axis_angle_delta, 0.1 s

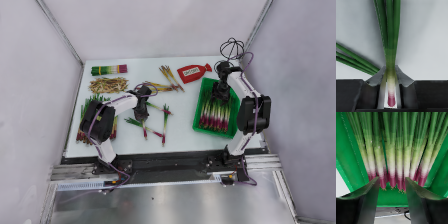R 315 -283 104, 10 -4 -99, -30 -96 1, 42. L 268 152 21, 15 4 -99, 17 -98 -2, 13. Camera -169 13 963, 45 -1 -89, -5 -100 -1

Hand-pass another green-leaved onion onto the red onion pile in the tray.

right position: -0.5 2.7 2.6; rotation: 0.92 -0.32 0.22 9.6; gripper: 4.2
left position: -0.4 -0.2 3.1; rotation: -0.92 -0.38 0.02 0.6; gripper: 1.1
